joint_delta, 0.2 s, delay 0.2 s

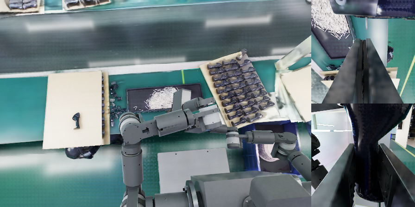R joints 138 -93 -1 78 56 17 -96, 323 186 191, 14 97 19, 2 19 -98, 17. L joints -32 93 11 -80 -112 102 22, 376 209 216, 11 34 -93, -98 17 -6, 0. Camera 168 293 1139, 27 -2 -96, -8 -100 0

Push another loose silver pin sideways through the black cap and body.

R499499503503502498501483 L504504505502502498498500
